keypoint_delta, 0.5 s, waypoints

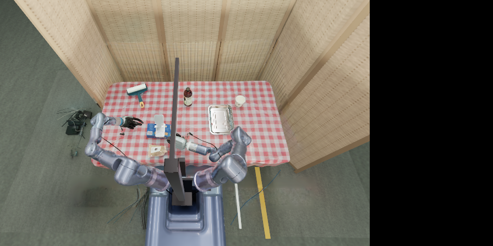R -86 1217 511, -13 85 52, -99 -14 -1, 83, tips -22 80 132, -30 149 141, -36 76 94, -43 81 71, -59 82 62. L -325 1172 597, 99 10 -3, -6 78 63, 53, tips 7 89 123, 23 132 140, 28 70 89, 39 77 69, 54 78 61. Camera 1309, -2 89 45, 100 2 0

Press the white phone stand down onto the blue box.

R525485487506499501497497503t500501500i500499500 L501498502500505503500495493t500500500i500500500
